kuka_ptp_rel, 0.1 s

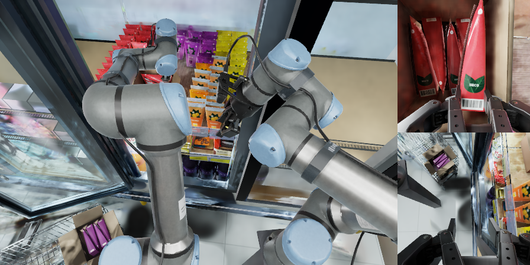R joints -49 -62 -121 -67 106 -34, 322 -52 323, 8 43 -90, 98 -22 -1, 49. L joints -91 -126 -76 -57 96 -81, 759 129 124, 20 11 -97, 97 -19 18, 30. Camera -102 40 928, 56 -3 -83, -8 -100 -2

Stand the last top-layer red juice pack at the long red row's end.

R: GRIP(48.2)
L: PTP_REL {A1 -0.04, A2 0.24, A3 0.32, A4 -0.56, A5 0.18, A6 -0.03}
L: GRIP(0.0)
